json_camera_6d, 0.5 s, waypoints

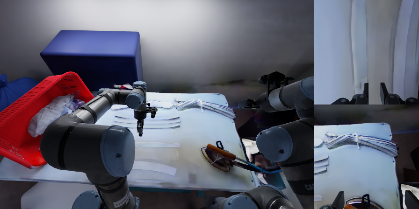R 413 12 672, 1 17 99, 100 4 -2, 88. L -102 181 935, -2 93 38, -1 38 -93, 20. Camera 953, 1 -62 -78
{"right": {"position": [0.413, 0.012, 0.672], "rotation": [0.041, -0.984, 0.171, 0.999, 0.039, -0.017], "gripper": 0.088}, "left": {"position": [-0.102, 0.181, 0.935], "rotation": [1.000, 0.026, -0.005, -0.014, 0.377, -0.926], "gripper": 0.020}}

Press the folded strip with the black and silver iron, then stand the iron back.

{"right": {"position": [0.413, 0.012, 0.672], "rotation": [0.041, -0.984, 0.171, 0.999, 0.039, -0.017], "gripper": 0.088}, "left": {"position": [-0.170, 0.120, 0.848], "rotation": [1.000, 0.024, -0.005, -0.024, 0.886, -0.464], "gripper": 0.020}}
